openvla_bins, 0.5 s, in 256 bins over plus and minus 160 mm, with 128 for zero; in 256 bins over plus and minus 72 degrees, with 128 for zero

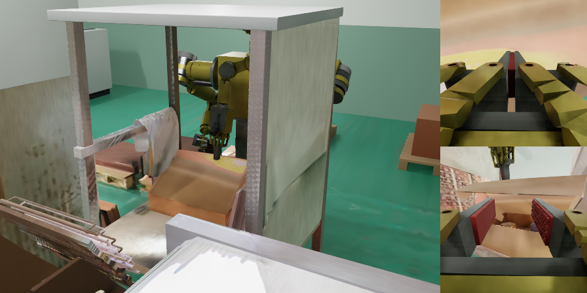R -46 35 2012, 2 14 -99, -100 1 -2, 43. L -13 39 1765, -11 96 25, -72 -25 64, 0. Camera 863, 0 -94 -34

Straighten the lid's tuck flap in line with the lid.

110 143 96 128 132 130 0 128 128 128 128 128 128 0
